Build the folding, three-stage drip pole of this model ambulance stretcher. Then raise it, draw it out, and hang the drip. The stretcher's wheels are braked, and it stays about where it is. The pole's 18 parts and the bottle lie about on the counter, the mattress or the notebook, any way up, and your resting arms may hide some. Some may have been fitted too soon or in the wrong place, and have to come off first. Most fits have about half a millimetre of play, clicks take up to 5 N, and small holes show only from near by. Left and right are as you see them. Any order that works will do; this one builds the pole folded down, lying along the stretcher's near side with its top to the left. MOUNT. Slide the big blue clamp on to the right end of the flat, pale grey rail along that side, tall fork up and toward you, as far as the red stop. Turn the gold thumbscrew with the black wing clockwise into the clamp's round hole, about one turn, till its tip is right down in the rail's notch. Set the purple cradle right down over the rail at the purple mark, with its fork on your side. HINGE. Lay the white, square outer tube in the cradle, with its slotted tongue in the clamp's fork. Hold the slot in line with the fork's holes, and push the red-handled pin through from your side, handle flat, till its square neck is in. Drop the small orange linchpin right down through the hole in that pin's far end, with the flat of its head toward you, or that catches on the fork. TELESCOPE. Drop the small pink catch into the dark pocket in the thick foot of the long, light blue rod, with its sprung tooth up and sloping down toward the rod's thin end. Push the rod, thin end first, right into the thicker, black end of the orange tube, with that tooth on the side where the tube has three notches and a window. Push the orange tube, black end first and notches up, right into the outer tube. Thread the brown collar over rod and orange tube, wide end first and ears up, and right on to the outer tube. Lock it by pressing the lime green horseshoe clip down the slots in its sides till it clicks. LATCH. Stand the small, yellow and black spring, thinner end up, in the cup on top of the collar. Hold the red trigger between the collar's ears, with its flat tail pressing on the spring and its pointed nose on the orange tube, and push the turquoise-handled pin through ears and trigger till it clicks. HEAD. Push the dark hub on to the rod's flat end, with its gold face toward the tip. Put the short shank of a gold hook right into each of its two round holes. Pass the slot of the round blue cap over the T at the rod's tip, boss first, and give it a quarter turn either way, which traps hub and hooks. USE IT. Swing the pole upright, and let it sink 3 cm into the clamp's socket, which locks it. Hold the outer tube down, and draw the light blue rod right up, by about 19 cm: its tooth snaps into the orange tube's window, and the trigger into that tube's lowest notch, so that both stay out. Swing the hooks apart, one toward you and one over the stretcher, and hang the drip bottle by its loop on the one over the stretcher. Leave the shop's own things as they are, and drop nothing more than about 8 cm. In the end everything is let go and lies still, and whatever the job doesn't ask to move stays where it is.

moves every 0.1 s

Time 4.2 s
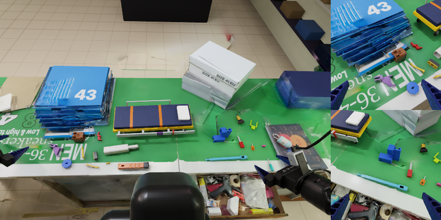C554 R603673320468557575592500540104e608651210 L367672334535556576590503456104e378657234

R498502508496507502500
R495504516493514504500
R491506522490517505500
R490508525488520506500
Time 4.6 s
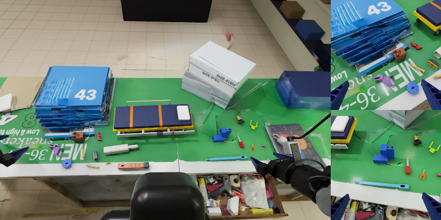C554 R602675327480563575598511517104e608641214 L367672334535556576590503456104e378657234

R490509524488519505495
R491509521489517505495
R492509522490518505489e509479536
R492509523490519505491e526504548
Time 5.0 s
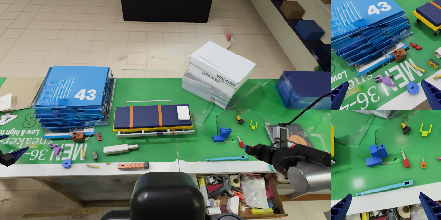C554 R599679336495574567597520486094e610630229 L367672334535556576590503456104e378657234

R489511527488521506484
R487510533487524508488
R486512534487525509482
R487513534486526509488
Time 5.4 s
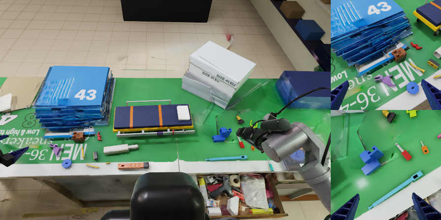C554 R595684347506585553585524452076e619635256 L367672334535556576590503456104e378657234

R488516534486527508482
R488517535486528509488
R489519533485528509483
R490521532485528509489e466501557
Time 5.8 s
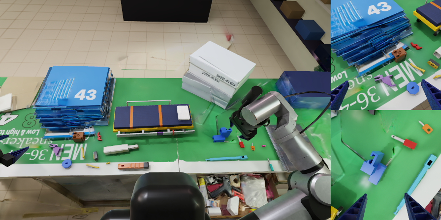C554 R590691361512595529555518419054e612639287 L367672334535556576590503456104e378657234

R491520529487525508492e464497547
R495517527489523506500
R494517522490520506500
R494516519491518506500
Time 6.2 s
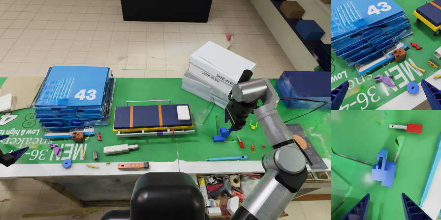C554 R585700373507599507522506403047e595641306 L367672334535556576590503456104e378657234

R497512515493514504500
R498509511495511503500e464504522
R499504505498506502500e479499511
R503500502
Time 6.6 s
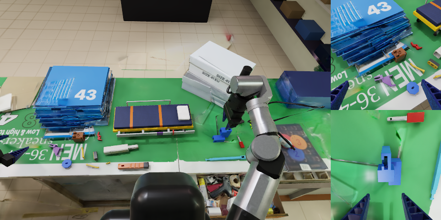C554 R584703376504600501510500400047e584642314 L367672334535556576590503456104e378657234

R502499500
hold
hold
R500506500
R501512500
